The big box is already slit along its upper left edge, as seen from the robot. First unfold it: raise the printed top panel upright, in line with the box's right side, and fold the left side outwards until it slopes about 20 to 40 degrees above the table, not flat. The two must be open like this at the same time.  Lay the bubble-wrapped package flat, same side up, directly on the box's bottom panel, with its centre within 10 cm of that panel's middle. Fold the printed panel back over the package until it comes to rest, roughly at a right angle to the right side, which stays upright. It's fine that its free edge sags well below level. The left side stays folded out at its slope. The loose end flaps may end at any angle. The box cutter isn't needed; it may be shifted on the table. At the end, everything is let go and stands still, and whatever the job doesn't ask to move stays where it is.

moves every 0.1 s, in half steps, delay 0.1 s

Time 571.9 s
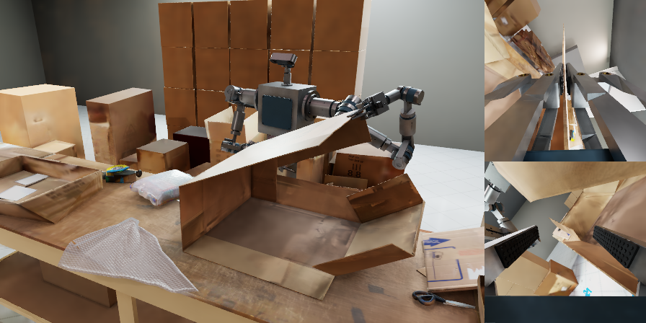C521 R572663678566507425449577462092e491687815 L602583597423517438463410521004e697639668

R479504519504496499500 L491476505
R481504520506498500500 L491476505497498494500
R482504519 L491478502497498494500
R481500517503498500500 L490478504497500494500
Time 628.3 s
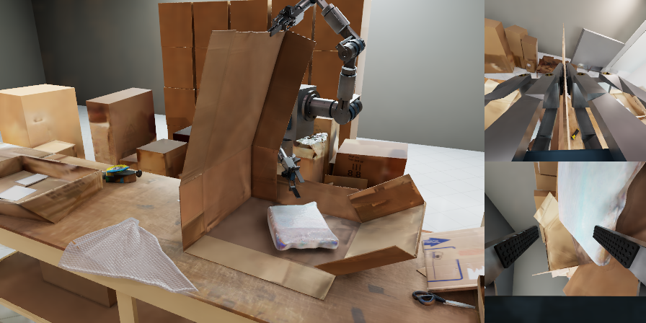C521 R569684643526529408492596528092e504678788 L527507640445538426417471547004e626522675

R510478499494494497500 L523508487503500506500
R510478499493494498500 L521506487
R511476498493494498500 L521506487503502503500
R510476499493494498500e499502501 L523508487503502506500
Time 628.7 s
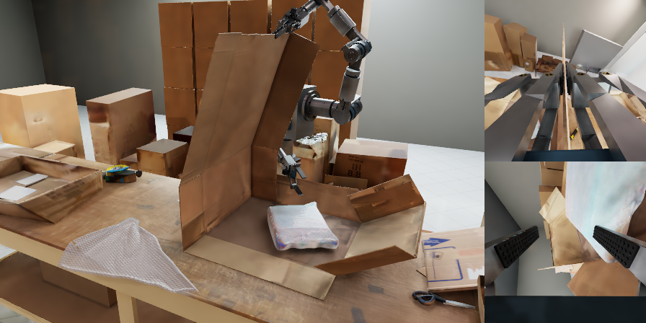C521 R571679643530524408493597523092e502678788 L531509637444538426418467546004e631523670

R510476499493494498500e500502503 L523508487503500506500e535508485
R509480498493496495500 L522506488e530508489
R510480502493494498500 L520506490501500504500
R510482508496492498500 L522508488503500506500
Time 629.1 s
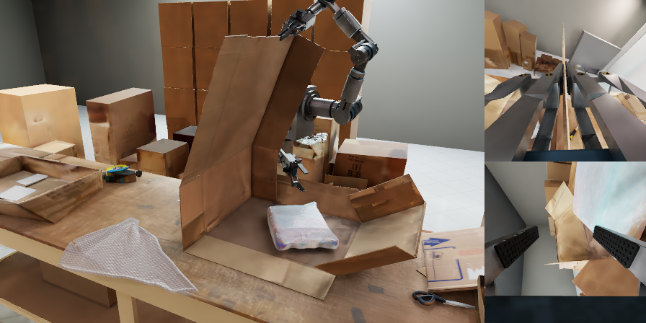C521 R573674643535518408494598517092e500678788 L536511634442537427419464546004e638525666

R510482508494492497500 L523508487503502506500
R508482506493494498500e489502502 L522510488503502506500
R508482506494494500500e491502502 L522510488
R510482508494492497500 L523508487501500504500
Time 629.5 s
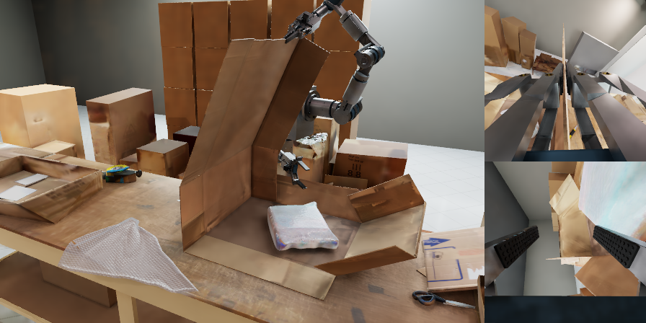C521 R575670644540514409494599513092e495678787 L541513631441536428420459545004e643529661

R511484509494492497500 L522508488503500506500
R507484507496494498500 L519508488
R508486512496494498500 L519508488501500504500
R509488516496492498500 L520510490503500506500
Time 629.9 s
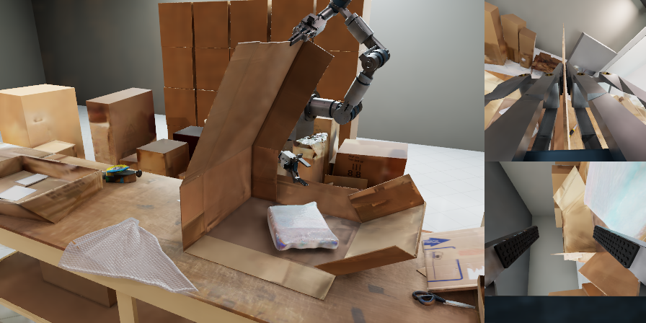C521 R577667646545510411496600509092e491677786 L546515629440536429422456544004e648532658

R508488517497490497500 L522510488
R506488516497492497500e481502503 L522512488501500504500
R506490516496492498500e488504508 L522512488503500506500
R508490517497492497500 L521510487503502506500
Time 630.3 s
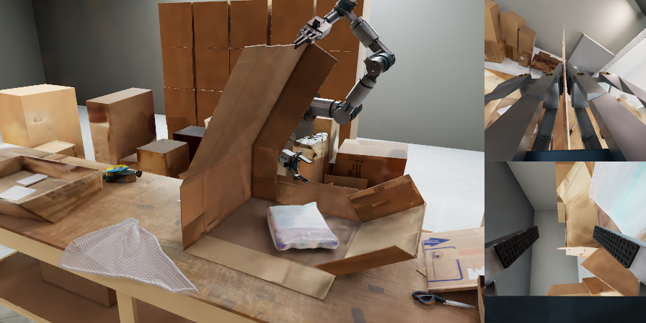C521 R579664650551506414496600505092e485677785 L551518627438535429423452543004e653536654

R508490517497492497500 L521510487503502506500
R508488517496492498500 L520510490
R506490519497492500500 L519510491501500504500
R507492520499490499500 L518512490501500504500
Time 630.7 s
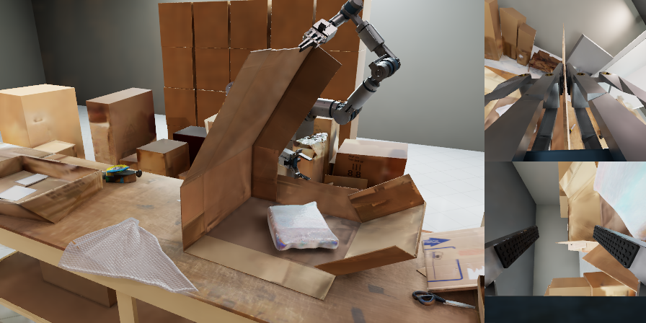C521 R581661654557503418498600502092e479676785 L556521623437534430425448542004e658541650

R507494520499490499500e476496500 L519514488503500503500
R507494520497492500500e483498505 L520512490503500506500
R507492520499492496500 L520512490503500506500
R506494522499492499500 L522514488503500506500
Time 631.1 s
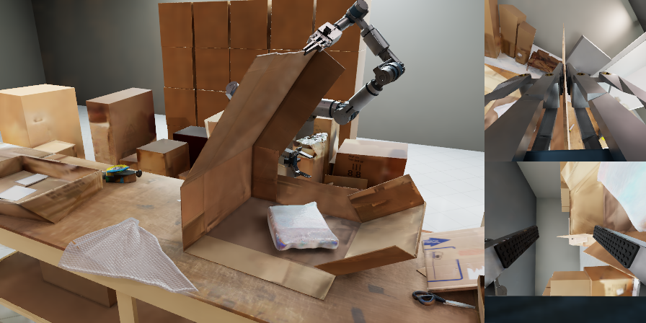C521 R583660659562502422498600501092e473674784 L560524621436533431427445541004e661545647

R506492522499490499500 L519514488
R507494520499490499500 L518512490501500504500
R506498522497492500500e492504510 L518512490503502506500
R507500526501492499500 L519514488
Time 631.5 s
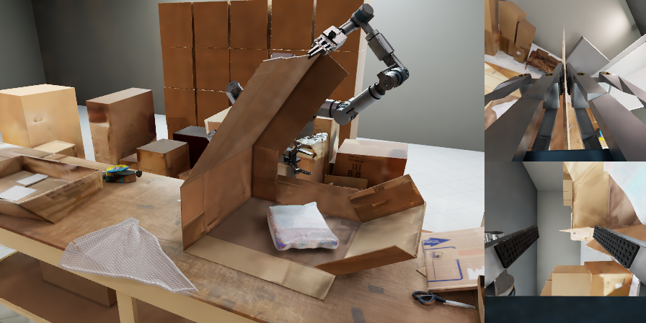C521 R584658663567500426498600498092e467671782 L564527619435533431429442540004e665550645

R506502527503492497500 L520514490501500504500
R506502527500492500500 L519514491503500506500
R507504526503490497500 L518514490
R507504526501490499500 L518514490503500506500
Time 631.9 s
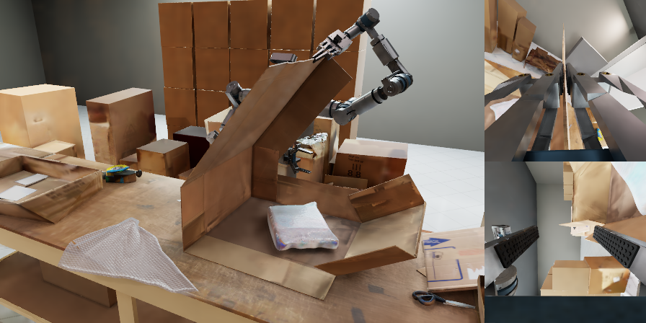C521 R585658669572500430499600498092e467673785 L568531616434532432431439539004e669556642

R507502529503492500500 L520516490503500506500
R507502526503492500500 L519514491501500504500
R506504524500492500500 L516514491501500504500
R506502527501492499500e517518525 L518516490503500506500
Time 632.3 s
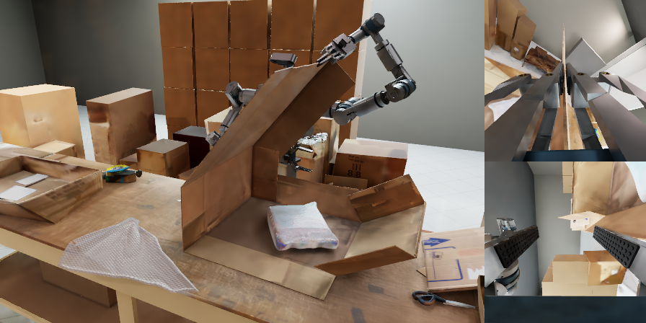C521 R587659675576501435498600499092e466675788 L572534614433530433433436537004e673562640

R506504527503492500500e524522530 L518514490503502506500
R507504526503490500500 L518514490503502506500
R507504526500490500500 L518516490
R507504529500492500500e527518527 L516516491501500504500
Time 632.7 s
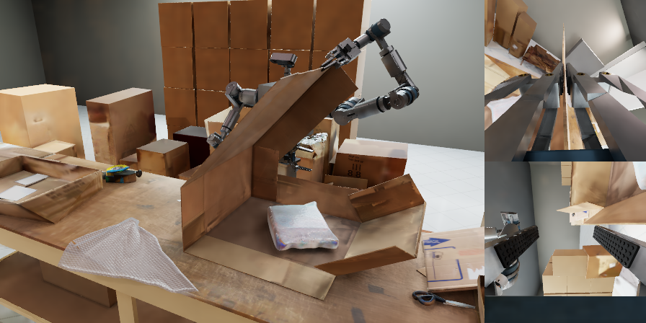C521 R588660681581501441498600500092e469678793 L576539611432530433436432536004e677570639

R506504527503492500500e538524533 L517516492503500506500
R506504524503492500500 L517516492
R505502514 L516516491501500504500
Re533514519 L516518491503500506500
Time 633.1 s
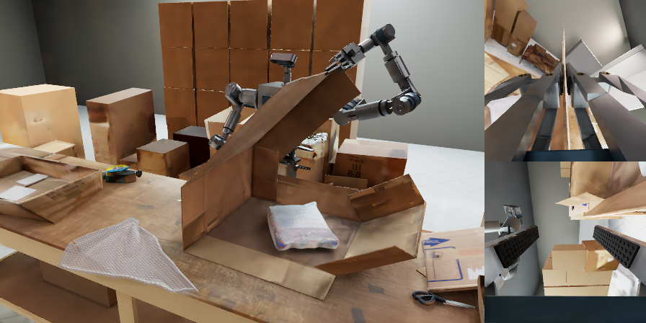C521 R590661685584502445498600501092e473680797 L580542610431528434438430535004e679576638

Re546518524 L516518491503500506500
L516518491503500506500
L516518491
Re528508513 L516518491503500506500
